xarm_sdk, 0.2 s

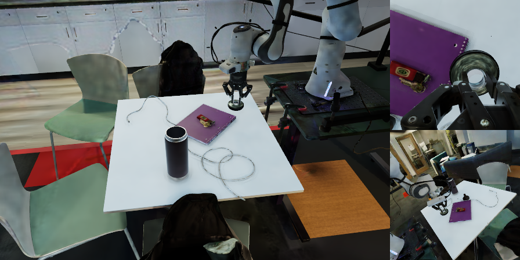R 427 10 131, -2 0 -100, -90 44 1, 30. Camera 813 1122 860, -13 -78 -61, -99 17 0
arm.set_servo_cartesian([427.0, 10.0, 131.2, 179.2, -0.5, -115.9])
arm.set_gripper_position(286)

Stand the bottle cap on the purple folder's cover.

arm.set_servo_cartesian([375.1, -31.0, 85.6, 180.2, -0.1, -113.0])
arm.set_gripper_position(0)
